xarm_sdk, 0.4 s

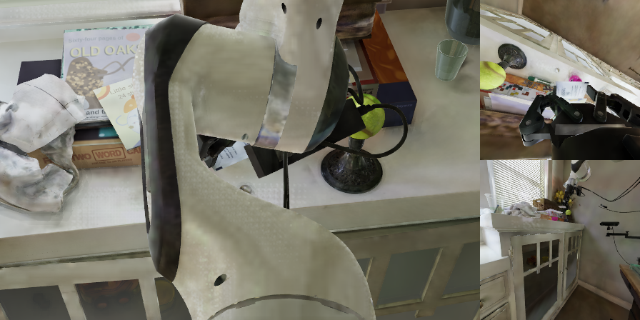R 647 -209 139, 31 9 -95, -23 97 1, 76. Camera 88 -14 770, 63 -23 -74, -34 -94 0
arm.set_servo_cartesian([647.4, -209.2, 139.2, 179.2, 18.9, -167.0])
arm.set_gripper_position(736)

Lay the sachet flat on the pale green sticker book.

arm.set_servo_cartesian([684.9, -173.4, 161.2, 180.2, 17.0, -175.3])
arm.set_gripper_position(356)
